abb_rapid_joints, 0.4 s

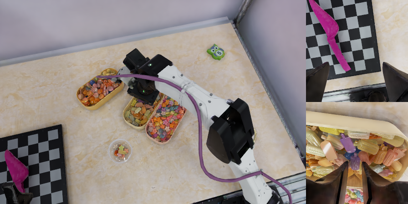R joints 29 139 125 -63 -4 -22, 435 -64 41, 16 18 -97, 78 -63 1, 21. L joints 25 51 59 -64 21 27, 200 349 197, 62 -11 -78, -16 -99 1, 85. Camera 152 0 740, 36 -10 -93, -24 -97 1
T_ROB_R: MoveAbsJ [29.1,138.5,125.3,-63.4,-3.6,-21.8], vmax, fine, tool0;
T_ROB_R: g_MoveTo 21.1;
T_ROB_L: MoveAbsJ [24.9,51.2,58.8,-63.5,20.9,27.3], vmax, fine, tool0;
T_ROB_L: g_MoveTo 85.1;

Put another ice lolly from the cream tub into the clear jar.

T_ROB_R: MoveAbsJ [29.2,139.5,126.2,-63.9,-3.4,-21.7], vmax, fine, tool0;
T_ROB_R: g_MoveTo 1.1;
T_ROB_L: g_MoveTo 85.7;
